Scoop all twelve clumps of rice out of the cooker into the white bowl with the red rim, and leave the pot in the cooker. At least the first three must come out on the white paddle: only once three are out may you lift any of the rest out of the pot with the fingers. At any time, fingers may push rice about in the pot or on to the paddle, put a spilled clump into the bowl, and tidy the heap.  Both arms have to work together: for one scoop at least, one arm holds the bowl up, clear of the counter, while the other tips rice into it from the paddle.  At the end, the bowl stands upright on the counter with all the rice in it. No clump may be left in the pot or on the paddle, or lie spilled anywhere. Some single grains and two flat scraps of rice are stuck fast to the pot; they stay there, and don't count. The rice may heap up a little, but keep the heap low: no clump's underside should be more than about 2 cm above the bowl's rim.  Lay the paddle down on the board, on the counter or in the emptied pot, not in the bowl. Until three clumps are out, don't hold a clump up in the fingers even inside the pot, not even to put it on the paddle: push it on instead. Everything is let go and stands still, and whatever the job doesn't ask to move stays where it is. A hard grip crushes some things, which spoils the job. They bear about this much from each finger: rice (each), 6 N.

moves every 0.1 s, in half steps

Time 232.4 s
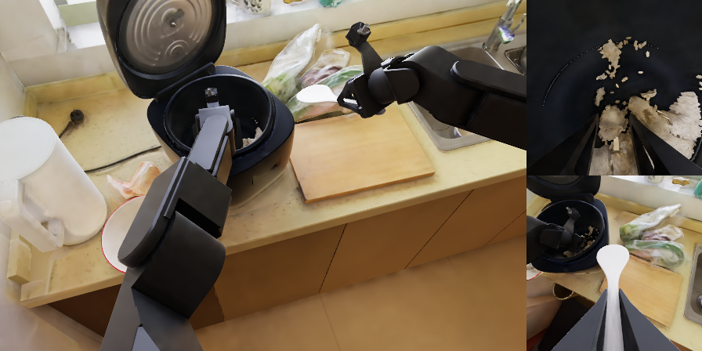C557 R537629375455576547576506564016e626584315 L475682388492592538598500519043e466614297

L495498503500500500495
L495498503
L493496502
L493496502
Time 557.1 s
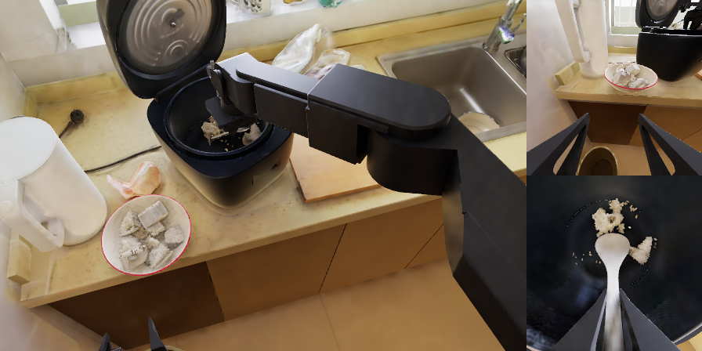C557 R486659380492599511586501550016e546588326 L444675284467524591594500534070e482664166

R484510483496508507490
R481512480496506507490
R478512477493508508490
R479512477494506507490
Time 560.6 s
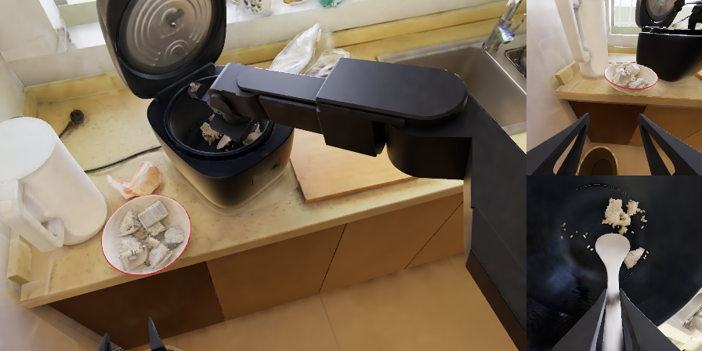C557 R491659380506596526546474585016e549583327 L444675284467524591594500534070e482664166

R540490555517470470490
R529490556517474470490
R511488534511486482490
R503486518507500496490
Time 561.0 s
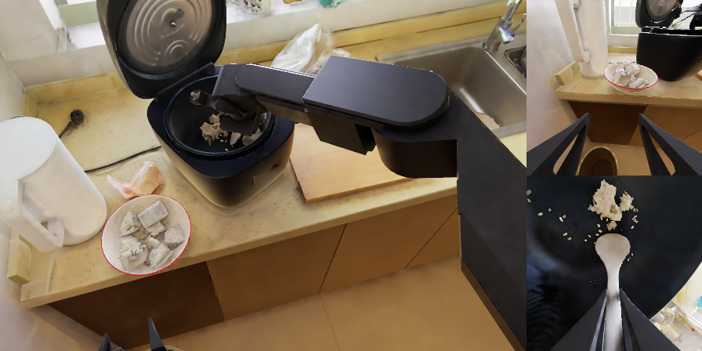C557 R494659386515592535527462588016e544582325 L444675284467524591594500534070e482664166

R509488513
R511488512
R511488512
R511488512
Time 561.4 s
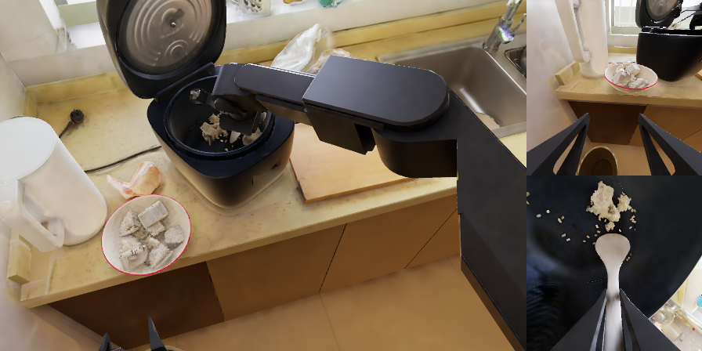C557 R494659386515592536527461588016e544582325 L444675284467524591594500534070e482664166

R509490511
R508494507
R507498504
R507500504
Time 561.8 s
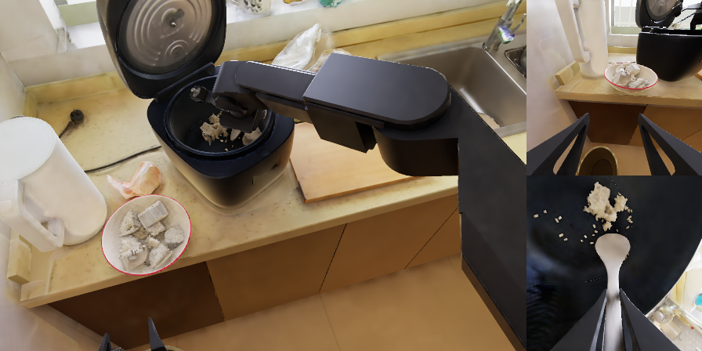C557 R495658387516592537528460588016e544582325 L444675284467524591594500534070e482664166

R505500504
hold
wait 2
R498502506501498496490
R495506509502496494490
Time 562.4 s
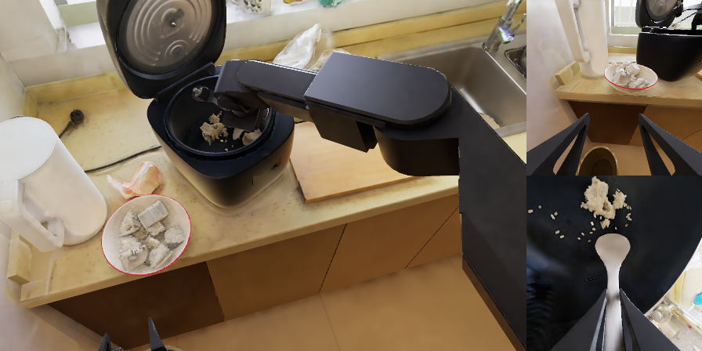C557 R497657389517591537527459587016e544582325 L444675284467524591594500534070e482664166

R488508511502496494490
R475516499502494494490
R472520496502494492490
R482528491497496495490
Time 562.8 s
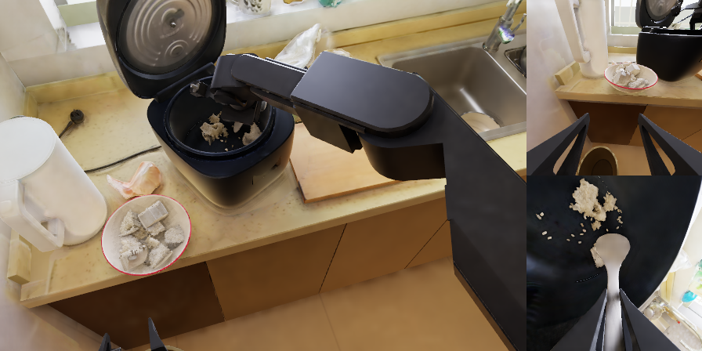C557 R495656392520589541522456587016e539582324 L444675284467524591594500534070e482664166

R484530489498498501490e492528498
R485528487498496506490e507522504
R478530481495498509490
R487528486494498505490
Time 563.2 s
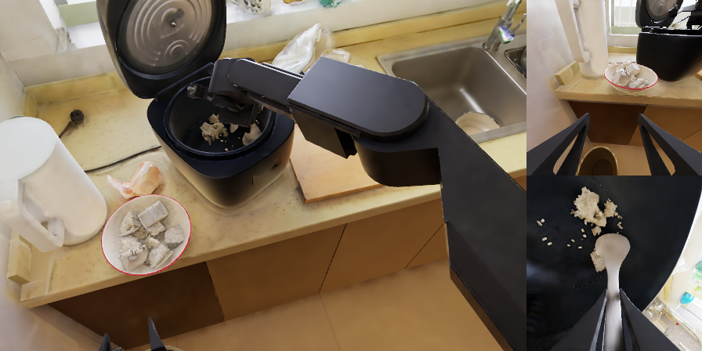C557 R493657392518589543521454586016e539584323 L444675284467524591594500534070e482664166

R488528484494498507490
R487530482495498509490
R489530482494498513490
R491530481492498512490
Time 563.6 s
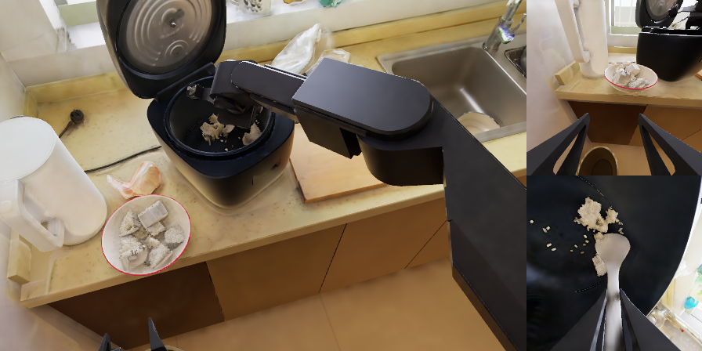C557 R492658393512589544523455586016e540584324 L444675284467524591594500534070e482664166

R489528480493498510490
R486528477493498510490
R482528476490498512490
R479528473490500512490
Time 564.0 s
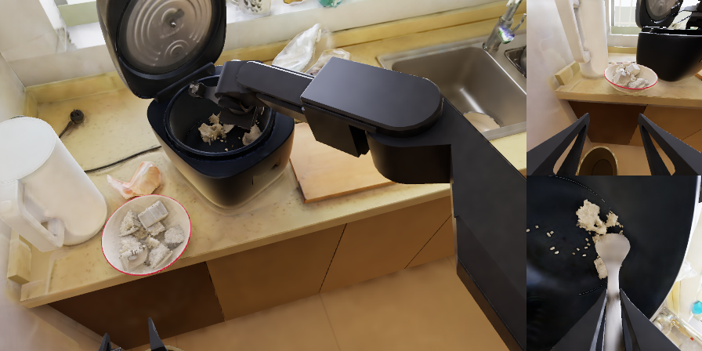C557 R492659393507590543525457587016e543584325 L444675284467524591594500534070e482664166

R484526477492500506490
R488526478493498504490
R489524480493498504490e504520501
R489524480493498502490
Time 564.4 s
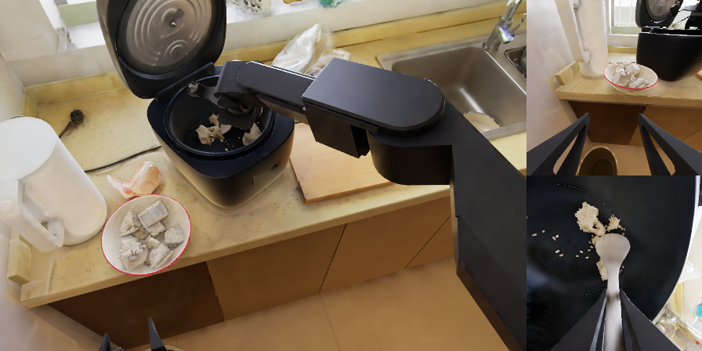C557 R491659392505591542527458587016e544585325 L444675284467524591594500534070e482664166

R491526481493498502490
R492524483495498503490
R492520485
R495510490
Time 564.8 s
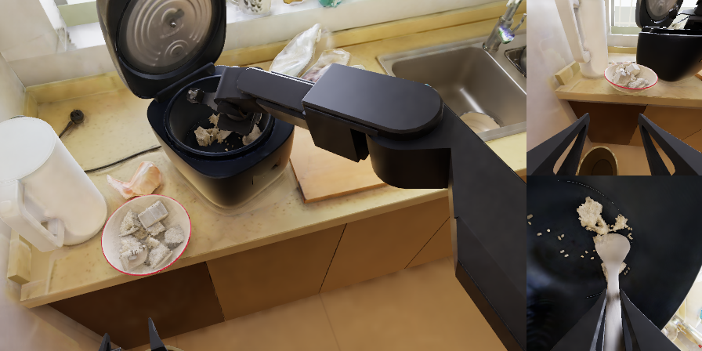C557 R490662390505591540526460588016e544587325 L444675284467524591594500534070e482664166

R497502495
R497502497
R497502497
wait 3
R497502497
hold
hold
R496502499497500503490
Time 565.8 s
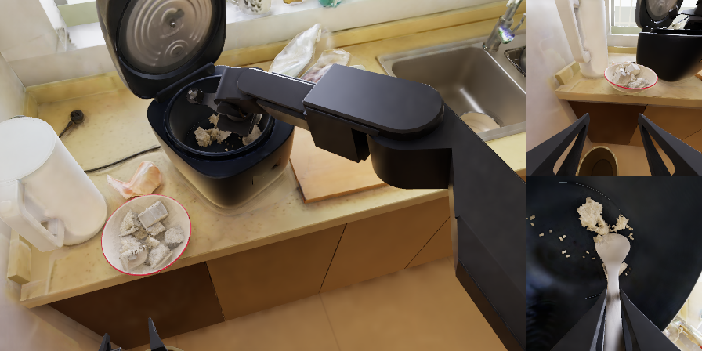C557 R490662390504592540527461588016e544587326 L444675284467524591594500534070e482664166

R496504499494498507490
R496504499491498510490
R493504496490500512490
R490504493490500512490
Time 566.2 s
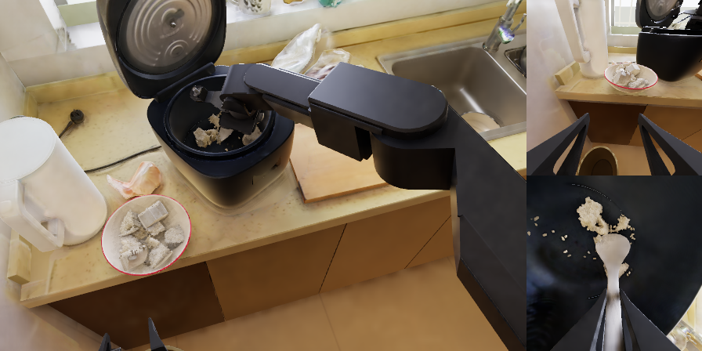C557 R491663390500593536528465590016e546587326 L444675284467524591594500534070e482664166

R486504490490500512490
R482504489492500512490
R479504486492500514490
R478506483490500514490
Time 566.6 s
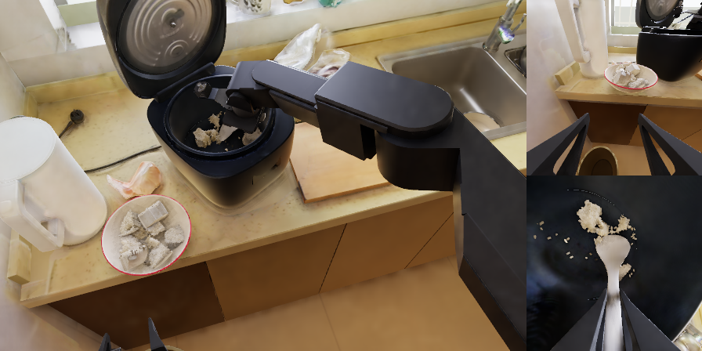C557 R491663390494595532532472590017e548588327 L444675284467524591594500534070e482664166

R500500500500500500490
R500500500500500500490
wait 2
R502488492492506498490
R506474487484512497490
